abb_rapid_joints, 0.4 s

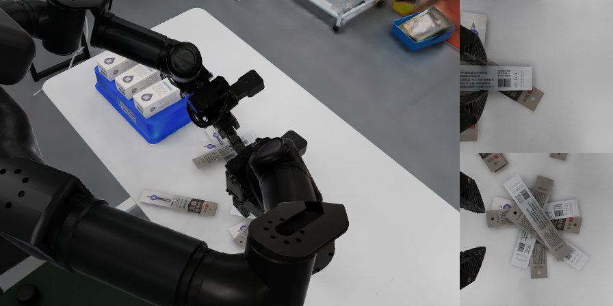R joints -106 -68 124 -115 -146 35 -55, 361 -278 113, 10 0 -100, -1 -100 0, 46. L joints -75 5 -98 -58 130 33 57, 525 -46 31, 31 -1 -95, -19 -98 -5, 34. Camera -43 -610 1064, 42 43 -80, 72 -69 1
T_ROB_R: MoveAbsJ [-105.9,-67.6,124.3,-114.8,-146.4,34.6,-54.5], vmax, fine, tool0;
T_ROB_R: g_MoveTo 45.5;
T_ROB_L: MoveAbsJ [-75.3,5.4,-97.6,-58.4,130.1,33.1,56.9], vmax, fine, tool0;
T_ROB_L: g_MoveTo 33.8;

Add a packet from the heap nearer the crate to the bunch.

T_ROB_R: g_MoveTo 46.1;
T_ROB_L: MoveAbsJ [-76.1,15.2,-96.6,-84.1,124.6,40.9,56.5], vmax, fine, tool0;
T_ROB_L: g_MoveTo 28.0;
